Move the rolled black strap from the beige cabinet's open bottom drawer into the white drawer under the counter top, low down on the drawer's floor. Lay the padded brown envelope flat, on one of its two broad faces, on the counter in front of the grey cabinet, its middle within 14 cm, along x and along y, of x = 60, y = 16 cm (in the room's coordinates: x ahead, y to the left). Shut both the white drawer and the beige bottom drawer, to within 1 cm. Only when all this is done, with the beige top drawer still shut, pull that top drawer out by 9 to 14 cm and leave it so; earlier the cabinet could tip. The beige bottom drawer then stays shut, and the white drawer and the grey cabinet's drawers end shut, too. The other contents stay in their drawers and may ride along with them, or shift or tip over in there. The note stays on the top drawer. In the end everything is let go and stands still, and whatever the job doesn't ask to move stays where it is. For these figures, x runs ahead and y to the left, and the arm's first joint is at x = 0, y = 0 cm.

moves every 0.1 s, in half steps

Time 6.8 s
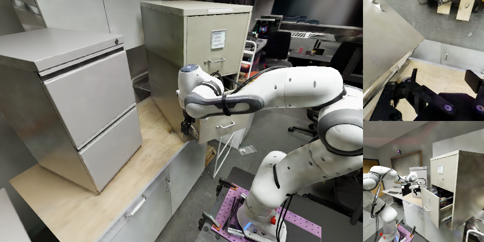C537 R511645423504598518459518411088e605565340

R490446482498506500500
R480392466498510502500
R472342448496516502500
R466312438494518504500
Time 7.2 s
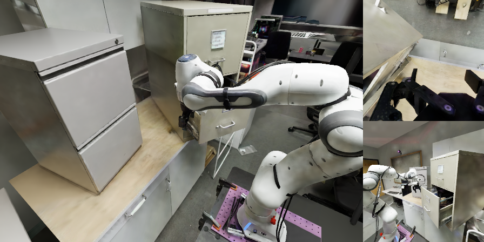C537 R509632420504598518455518413088e605565339

R476314442494520504500
R484324452492522502500
R506350476490526502500
R520372498488528502500
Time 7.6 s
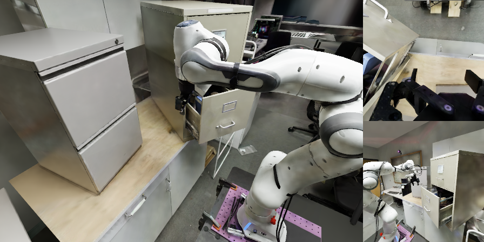C537 R508606413503599517446516417088e604565339

R544402530488530502500
R566422556486534502500
R594446582486536504500
R612462600484538504500
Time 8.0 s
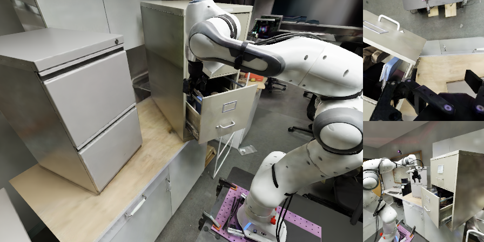C537 R520594422503599512433511427088e602564340

R626472608484538504500
R634476614486536504500
R636478616486534504500
R636478616486534504500
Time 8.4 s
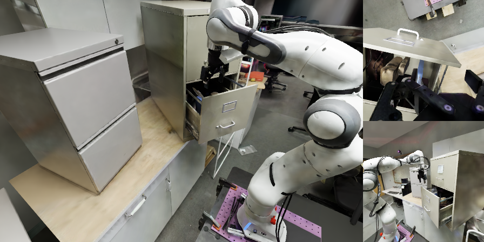C537 R541592440501600506419505442088e601564344

R636478618486534502500
R634478620488532502500
R588482584490522502500
R542486548492510500500
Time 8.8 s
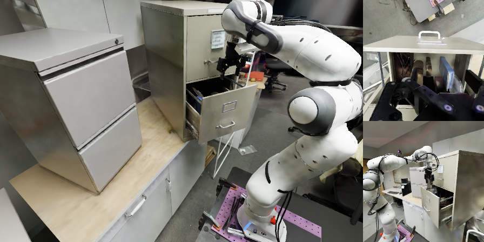C537 R561590456500600502410501457088e598563350

R504488518494502500500
R490488502
R492490498
R494490496
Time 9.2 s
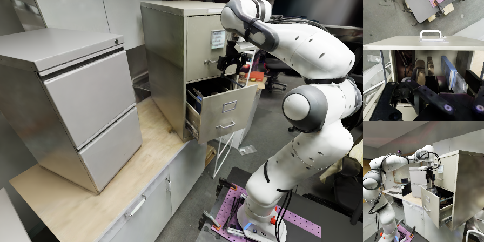C537 R561589457500600501410501457088e596563353

R496492498
R498496500
hold
hold
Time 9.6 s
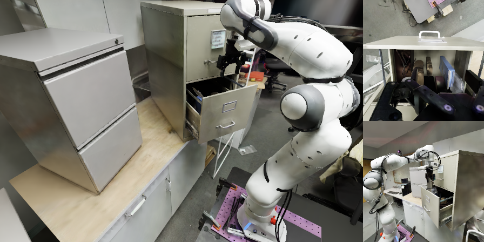C537 R560588457500600500410500456088e595563354

hold
hold
hold
hold
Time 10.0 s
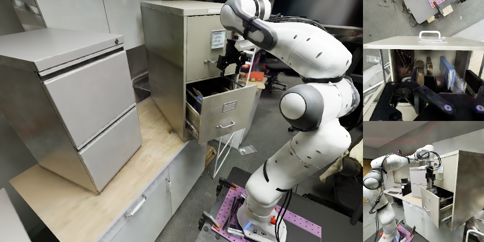C537 R560589457500600500410500456088e595563354

hold
R502542498500500500479
R502584496500500500479
R504620496500498500463
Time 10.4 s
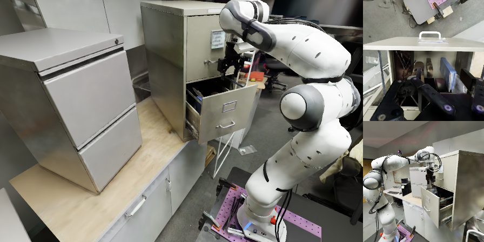C537 R560594458501600498410500456069e595563353

R506640492502498502473
R512612474504498502480
R520580460506498502490
R528542442508498502500
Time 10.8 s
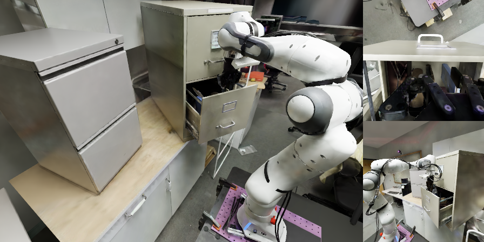C537 R561609456500600495410498456044e599563349

R534520432510500500500
R540512422512500500500
R546512408508500498500
R558514384
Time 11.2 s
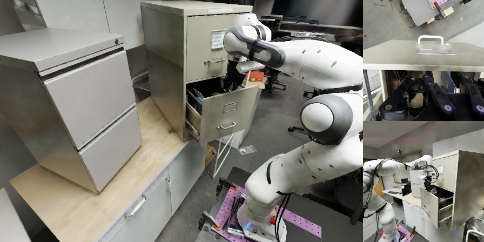C537 R564609451498600500411499455044e604565341

R566516370
R570516362
R572516356
R560516382
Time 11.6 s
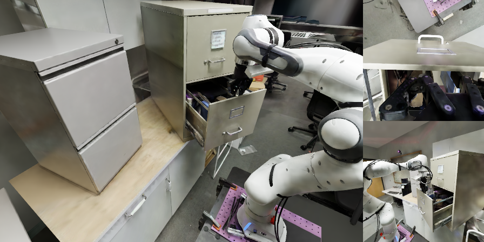C537 R570609439498600500411498455044e610568331

R546516410
R510522486
R476530554500504494500
R454552596500504494500
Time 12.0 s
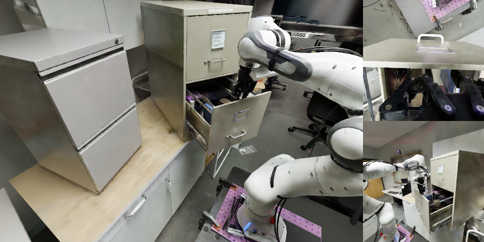C537 R571610436498600500411499454044e612570328

R440568624500504496500
R440588620
R444602608
R460574572
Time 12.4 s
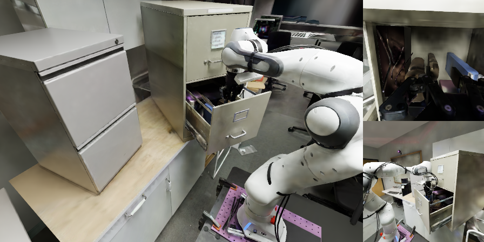C537 R564623452501600499411500455044e605565340

R476542540
R486514516
R490496506504500504500
R492494502
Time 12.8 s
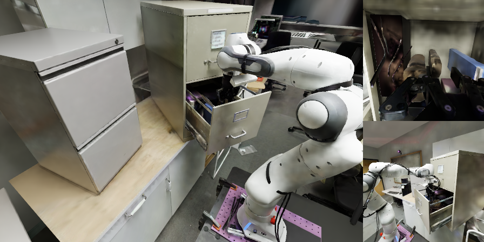C537 R562627456501600499411500455044e602564344

R494498498
R496502496
R498504496
R500506496
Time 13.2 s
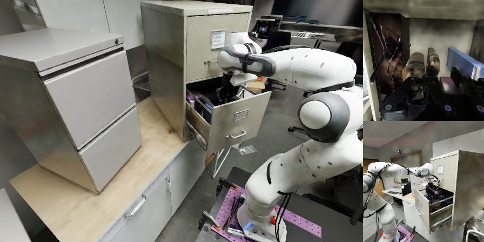C537 R561626456500600500411500455044e603564344

R500506496
R500506498
R502504498
hold
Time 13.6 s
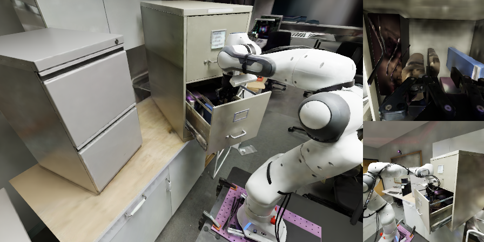C537 R561627455500600499410500455044e603564344

hold
hold
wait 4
R500530502504500500500
R500558504508500502500
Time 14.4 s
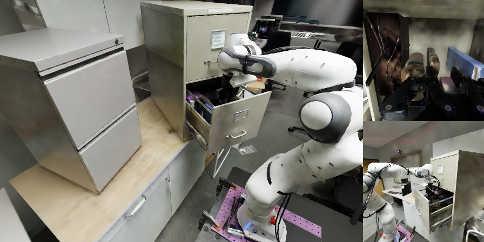C537 R560628456499600501410500455044e604564344

R502576502508500502500
R506580498508498502500
R508570496
R510560496
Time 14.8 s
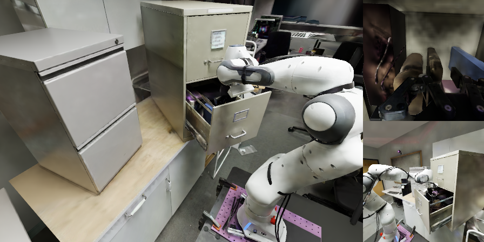C537 R559640456498600504411500455044e605565342

R510536496
R512518498
R512504500
R512496502
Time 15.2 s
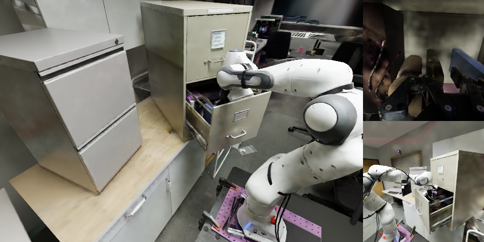C537 R559644456497600504411500454044e605565342

R512498502502502498460
R510500502500500500460
R506502500500500500460
R502502500500500500470
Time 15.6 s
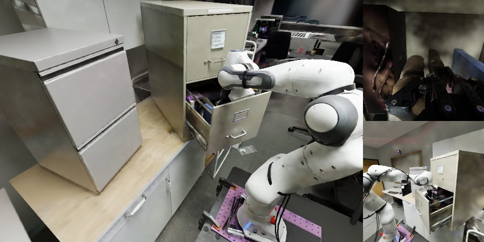C537 R561643456497600505411500455019e606565341

R500502500500500500480
R500502500500500500481
R500502500500500500481
R502442498500500498481
R502382496
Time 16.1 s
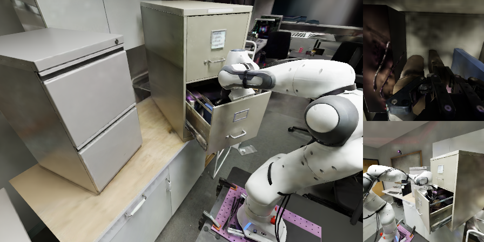C537 R561641456497600505411500455019e606565341

R504326494
R502292492
R500284490
R496288490
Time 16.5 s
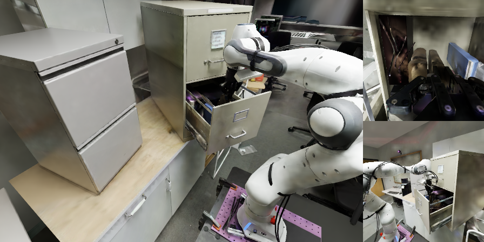C537 R564613454498600508410502456019e606565339

R478302486494496500490
R458316482494494498490
R422340472496490496490
R392360460498486494490
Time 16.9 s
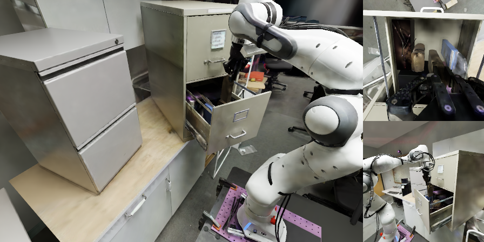C537 R561586450498599510411503454019e603564342

R358390444500484492490
R338412430502482492490
R328444418502484492490
R326468414502486492490
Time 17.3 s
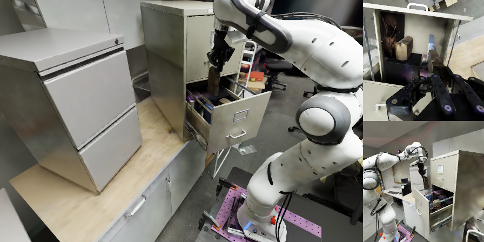C537 R539573439500599516415509447019e598563345

R328498412502488492490
R328520412500490494490
R336546416502488492490
R340564422506486492490
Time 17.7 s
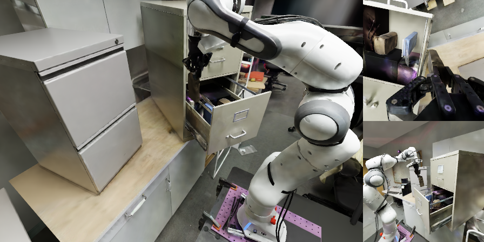C537 R514576424502598519419513443019e593563345

R352590430512480490490
R366610434518474486490
R388636442524466482490
R402654446530462480490
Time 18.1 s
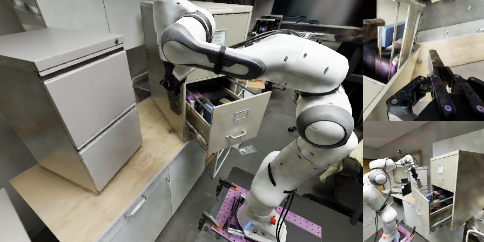C537 R493591414506595530429525434019e591563344

R416670450534456480490
R428676450536452478490
R438678450538450478490
R440676450538450478490
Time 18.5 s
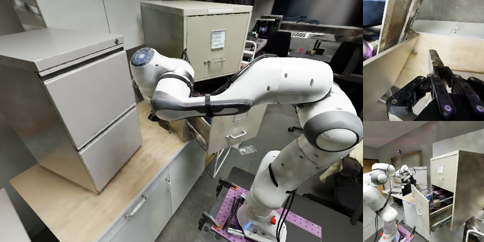C537 R480618408507587549450545426019e591563342

R440674452538450478490
R436674452538450478490
R428676452538450478490
R422678452536450476490
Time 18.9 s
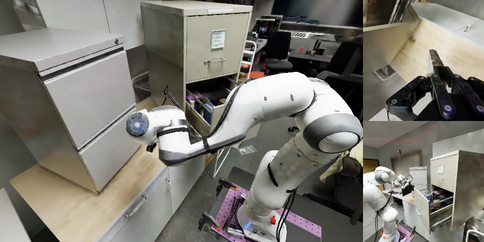C537 R471643401500573568476567429019e585563343

R416680450536452476490
R412680450534452476490
R412672454532458480490
R412664458530462484490
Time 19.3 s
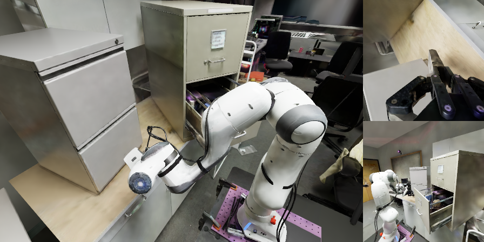C537 R461669394488558581502581442019e568565350

R424640474528474490490
R434620484526486494490
R438600494526494500490
R440590498526498504490
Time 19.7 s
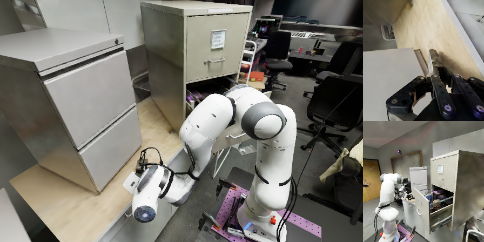C537 R454687392480547586510588455019e550572358

R452564502518500504490
R464540502512504502490
R474516502506504500540
R480502502504504500540
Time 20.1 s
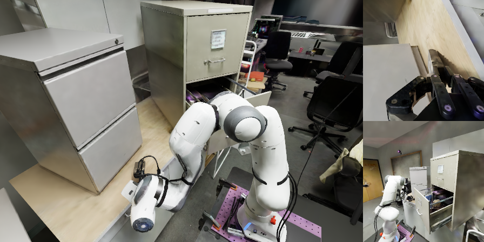C537 R451694392479542588510591459024e541577361

R486500502504504500540
R490502502504504500540
R492504502504504500540
R494506500502502498540
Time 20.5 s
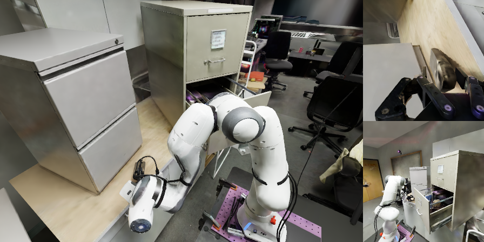C537 R449693392479541589509591460062e540578360

R498506500500502500530
R500504500500502500520
R502500500500500500511
hold
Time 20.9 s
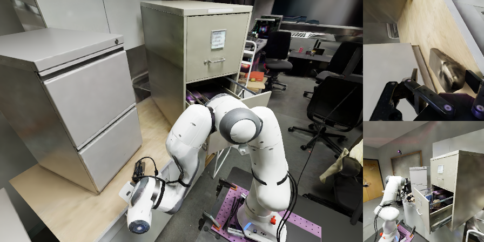C537 R449694392480540589509591461087e539579361

hold
R502498500
R502498500
R502498500
R502498500
R502498500
R502498500
R504502492482500496500
R506508484464500492500
R510512476452500488500
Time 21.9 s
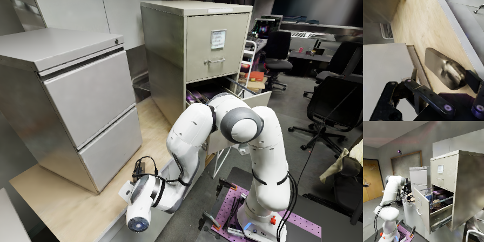C537 R449696390481549585510587452087e540578361

R512506476448498484500
R520508456464490478500
R528516438480482472500
R538528408504470466490
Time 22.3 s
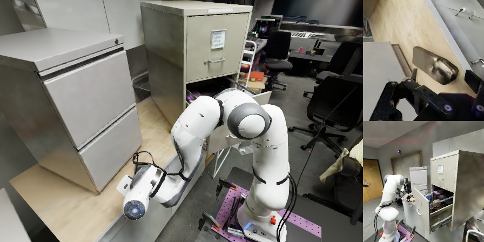C537 R450698384483563576519577440086e544576361

R544536388520464462490
R540546386532460464483
R530554388538460468492
R504576412536464484481
